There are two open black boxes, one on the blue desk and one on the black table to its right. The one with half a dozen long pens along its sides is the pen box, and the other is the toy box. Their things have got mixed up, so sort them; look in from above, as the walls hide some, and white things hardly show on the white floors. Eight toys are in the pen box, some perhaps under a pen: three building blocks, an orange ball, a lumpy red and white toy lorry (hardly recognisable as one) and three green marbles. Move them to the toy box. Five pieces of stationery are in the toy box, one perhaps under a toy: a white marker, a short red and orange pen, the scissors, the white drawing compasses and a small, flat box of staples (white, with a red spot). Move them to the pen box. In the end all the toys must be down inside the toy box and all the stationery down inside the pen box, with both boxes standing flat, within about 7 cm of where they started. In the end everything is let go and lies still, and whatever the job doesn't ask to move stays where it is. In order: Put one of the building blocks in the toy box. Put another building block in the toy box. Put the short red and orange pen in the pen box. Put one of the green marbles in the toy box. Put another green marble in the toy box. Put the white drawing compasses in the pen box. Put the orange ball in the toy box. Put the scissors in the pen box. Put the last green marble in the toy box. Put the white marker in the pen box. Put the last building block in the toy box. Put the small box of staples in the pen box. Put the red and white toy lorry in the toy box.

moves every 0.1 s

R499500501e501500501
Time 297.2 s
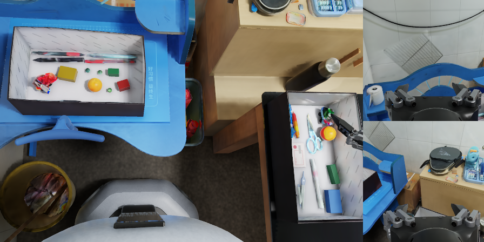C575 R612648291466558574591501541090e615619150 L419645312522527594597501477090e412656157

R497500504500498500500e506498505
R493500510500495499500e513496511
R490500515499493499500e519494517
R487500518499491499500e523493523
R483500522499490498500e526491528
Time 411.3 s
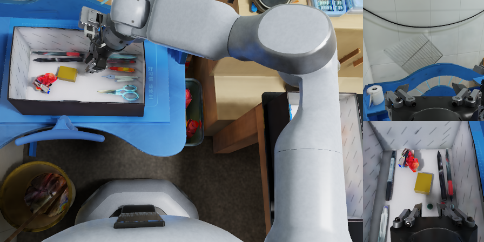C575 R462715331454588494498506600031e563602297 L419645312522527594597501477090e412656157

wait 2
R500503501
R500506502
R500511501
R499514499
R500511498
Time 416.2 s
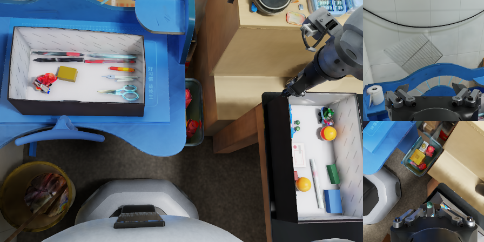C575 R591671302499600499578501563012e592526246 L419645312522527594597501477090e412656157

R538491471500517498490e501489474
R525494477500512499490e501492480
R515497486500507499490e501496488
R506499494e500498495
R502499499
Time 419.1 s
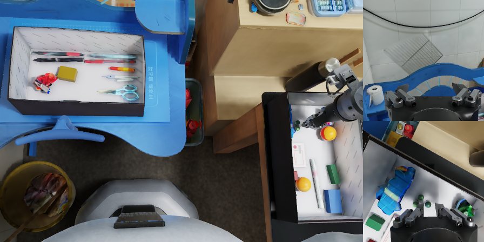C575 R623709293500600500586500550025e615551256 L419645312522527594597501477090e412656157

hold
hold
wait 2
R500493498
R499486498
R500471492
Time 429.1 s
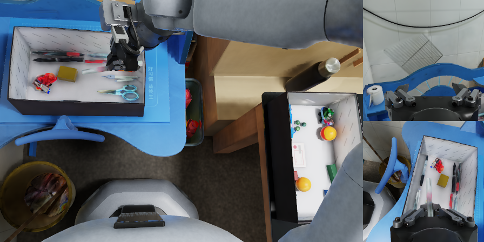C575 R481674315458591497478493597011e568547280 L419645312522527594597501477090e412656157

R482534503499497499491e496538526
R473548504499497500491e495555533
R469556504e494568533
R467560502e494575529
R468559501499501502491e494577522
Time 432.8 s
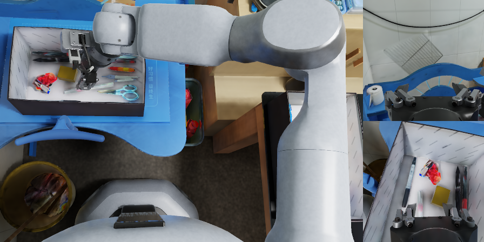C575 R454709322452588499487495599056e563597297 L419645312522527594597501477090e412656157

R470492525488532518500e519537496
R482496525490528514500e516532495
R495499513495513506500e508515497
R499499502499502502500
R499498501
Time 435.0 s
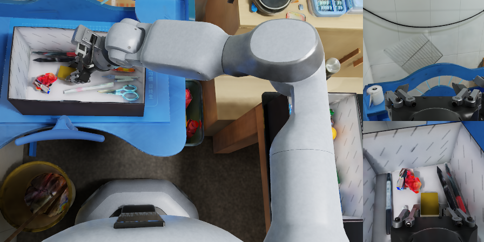C575 R448720328440580505516506599036e563610296 L419645312522527594597501477090e412656157

R499499500500500500465
R499499500500500500465
R500492501
R500484501
R500467500501500501490
R501456499502500502490
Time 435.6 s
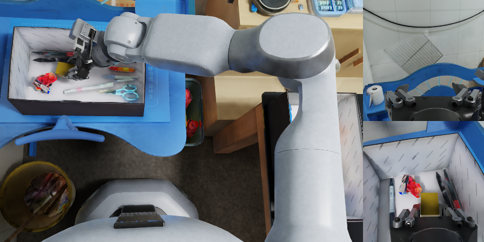C575 R448711328439579506516505598036e566605297 L419645312522527594597501477090e412656157

R502445498503500503490
R503441496504500503490
R506439495504499503490
R508440494503499503490
R515442494503500503490
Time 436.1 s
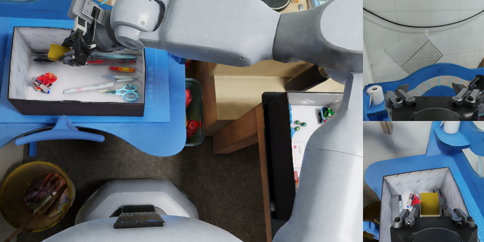C575 R452682328436576511517500599036e579589294 L419645312522527594597501477090e412656157

R519443492504499503490e529459484
R522456490503499502490e526462483
R523468490503499501490
R515486492
R504496495
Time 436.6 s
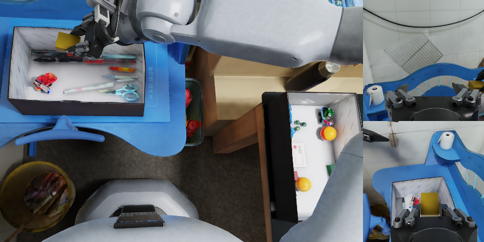C575 R460665325433573514516496599036e590576288 L419645312522527594597501477090e412656157

R500501497
hold
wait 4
R502501499e501500499
R506504500500500499490e501496498
R513506501501501497490e501490497
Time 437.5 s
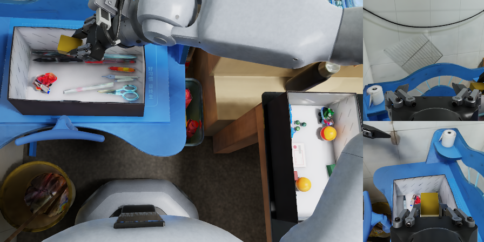C575 R462666324434574514516496599036e590575287 L419645312522527594597501477090e412656157

R520508502502501495490e502484494
R527510503502501494490e502480492
R535512504502502492490e503476490
R543513505502503491490e503472487
R551512506502504490490e503468484
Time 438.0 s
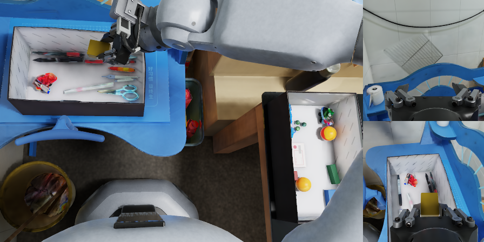C575 R479672326445582518518490598036e591563282 L419645312522527594597501477090e412656157

R560511508503505489490e504466480
R566508509503506489490e504464477
R573505508502508489490e504463474
R580501507502510489490e504463470
R584497505503512489490e505463466
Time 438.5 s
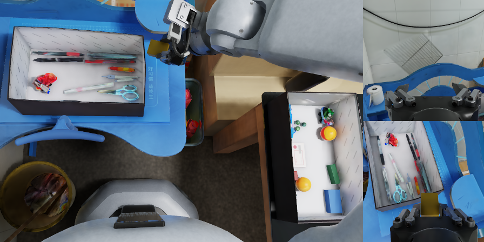C575 R515675330466590528528481594036e593545269 L419645312522527594597501477090e412656157

R588492502503513490490e504464462
R590488497502515492490e505466458
R591484493502517493490e505469455
R588482487503518494490e505471453
R584480482504519496490e504474450
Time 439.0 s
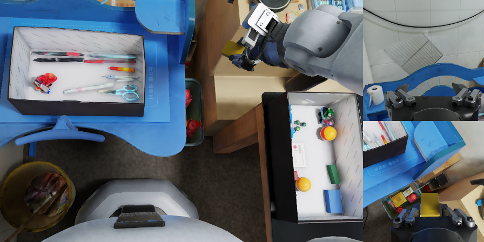C575 R561668328488591539550472582036e595529248 L419645312522527594597501477090e412656157

R580480475503519499490e505478448
R574480471503520500490e505482447
R566482467504521502490e505487447
R557485463505521504490e505490446
R549488461504521506490e505494447
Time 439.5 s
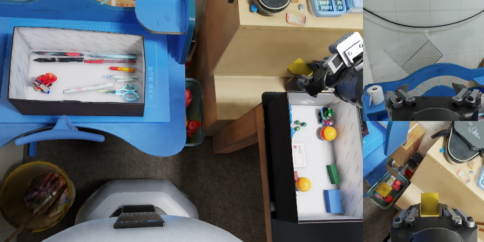C575 R596659312501588547576469557036e598522221 L419645312522527594597501477090e412656157

R539491461504520507490e504498449
R530494462505519508490e504502450
R522498463506518510490e504505452
R515500466506517510490e504507456
R509502469505516510490e504509459
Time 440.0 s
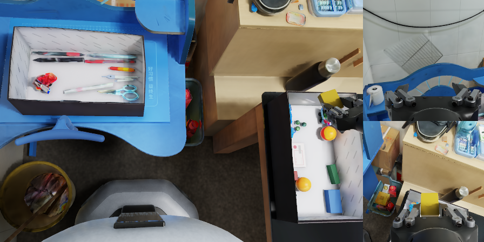C575 R610657294504584553594479526036e600523198 L419645312522527594597501477090e412656157

R502503474505514511490e504511463
R499504479505513511490e504512467
R496504482505511510490e503512471
R494504486505509509490e503511475
R493504489504508507490e502510480
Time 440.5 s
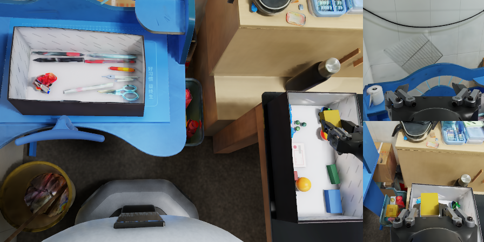C575 R609659284501580559600494506036e602528183 L419645312522527594597501477090e412656157

R494503492503506506490e502508484
R494502495502504505490e501506488
R497501497501503503490e501504493
R498500499e501502497
hold
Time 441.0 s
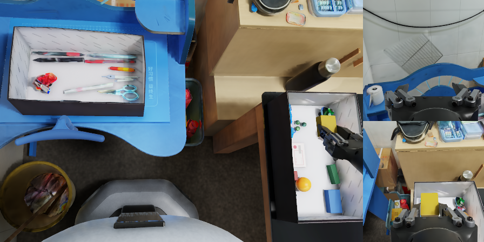C575 R607660282500579561600500501036e603531179 L419645312522527594597501477090e412656157

hold
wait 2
R503504503e505500506
R511514507500499500490e516501523
R522529511500498499490e529504545
R531545510e538512561
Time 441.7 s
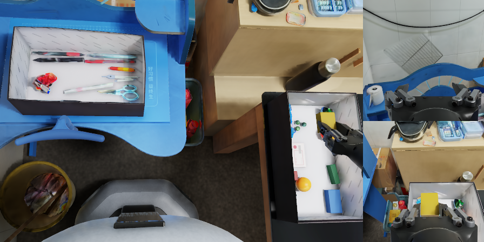C575 R612668286499578562600500502036e610533190 L419645312522527594597501477090e412656157

R534559502e543523568
R534569492e543535566
R533572480e539544557
R529567470498502500490e533546544
R523553468e523539529
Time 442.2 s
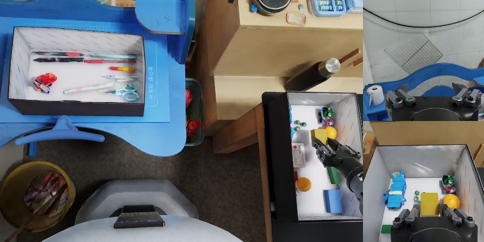C575 R626699280499578562600500501036e628550217 L419645312522527594597501477090e412656157

R514534476e514526516
R508514489e505511506
R504503498
hold
hold
hold
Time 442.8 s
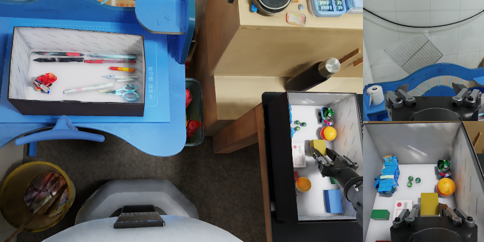C575 R629705275500579561600500500036e632556221 L419645312522527594597501477090e412656157

hold
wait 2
R500503500
R499507500
R500506500
R501504500e504506490
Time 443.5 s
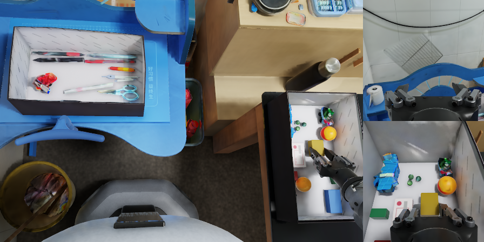C575 R628707275500579561600500501036e633558221 L419645312522527594597501477090e412656157

R501502500500500500516e503503490
R501500501500501500516
R501500500500501500514
R501500500500500500505
hold
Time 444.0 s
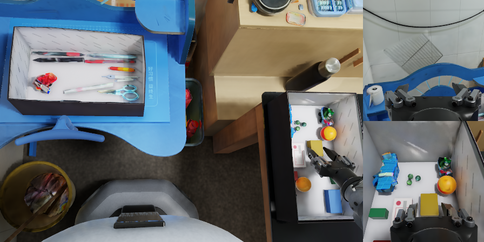C575 R629708275500579561600500501051e633558218 L419645312522527594597501477090e412656157

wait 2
R500494500
R500488500
R499479500500500500509
R498474499500500500509
R499483500500500500507e492485490
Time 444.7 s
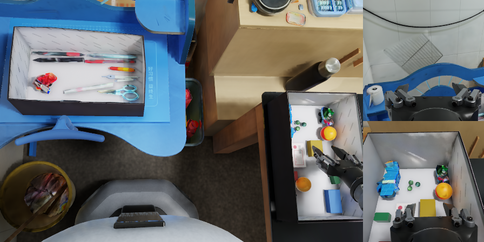C575 R629699275500579561600499501059e629551218 L419645312522527594597501477090e412656157

R498495500e499497490
R498500500
R498501499
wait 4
R497500498498500501500e498497505
R490503492492499502500e491490519
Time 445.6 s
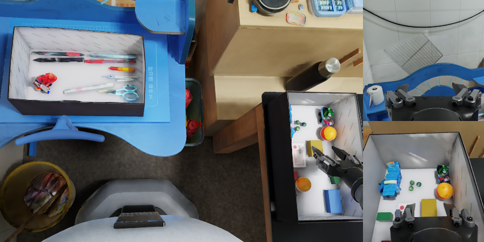C575 R628699274499581559600501500060e628549218 L419645312522527594597501477090e412656157

R479506485486497504500e484483536
R468508481483496506500e479484546
R465510480483496506500e480489546
R472508485488497504500e486495533
R486504493495498502500e494499515
